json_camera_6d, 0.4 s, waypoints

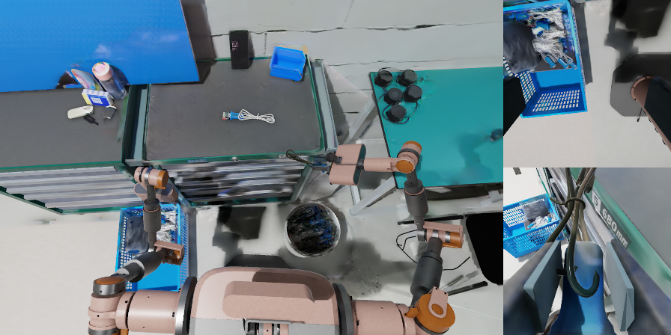R 233 -13 1018, -73 -2 68, 36 -86 36, 28. L -365 147 1198, 1 43 90, 100 4 -2, 78. Camera 1863, 0 -38 -93
{"right": {"position": [0.233, -0.013, 1.018], "rotation": [-0.583, -0.506, -0.636, 0.357, -0.863, 0.358], "gripper": 0.028}, "left": {"position": [-0.365, 0.147, 1.198], "rotation": [0.044, -0.903, 0.428, 0.999, 0.037, -0.025], "gripper": 0.078}}

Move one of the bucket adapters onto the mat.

{"right": {"position": [0.196, -0.122, 1.031], "rotation": [-0.431, -0.708, -0.560, 0.725, -0.641, 0.252], "gripper": 0.000}, "left": {"position": [-0.365, 0.147, 1.198], "rotation": [0.044, -0.903, 0.428, 0.999, 0.037, -0.025], "gripper": 0.078}}
